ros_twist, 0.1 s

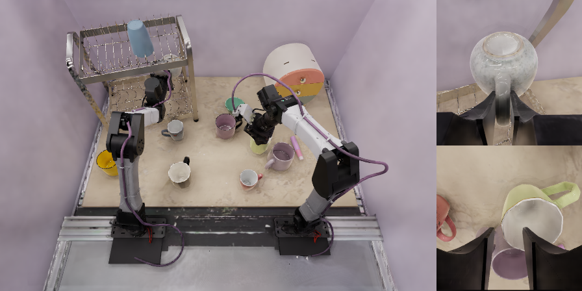R 319 -151 138, 16 35 -92, 92 -38 2, 36. L 642 235 161, 99 -11 2, -11 -99 -1, 16. Camera -169 15 954, 49 -1 -87, 0 -100 1

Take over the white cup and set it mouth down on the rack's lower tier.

right_twist: {linear: {x: -0.006, y: 0.005, z: -0.100}, angular: {x: 0.00, y: 0.00, z: 0.00}}
right_gripper: {position: 0.036}
left_twist: {linear: {x: -0.011, y: 0.001, z: -0.099}, angular: {x: 0.03, y: 0.20, z: 0.00}}
left_gripper: {position: 0.000}
